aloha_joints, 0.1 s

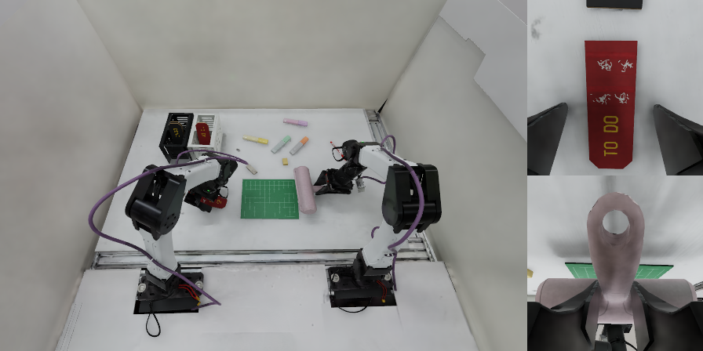R joints -1 104 66 -54 -20 88, 307 -213 56, -2 34 -94, -100 -3 1, 29. L joints -30 112 71 -60 -34 -106, 307 217 19, 13 57 -81, 97 -25 -2, 88. Camera -110 19 852, 52 -3 -85, -4 -100 0
[-0.521, 1.957, 1.244, -1.039, -0.588, -1.849, 1.00, -0.011, 1.810, 1.154, -0.941, -0.348, 1.543, 0.33]

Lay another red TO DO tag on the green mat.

[-0.521, 1.957, 1.244, -1.039, -0.588, -1.849, 0.95, -0.011, 1.810, 1.154, -0.941, -0.348, 1.543, 0.00]
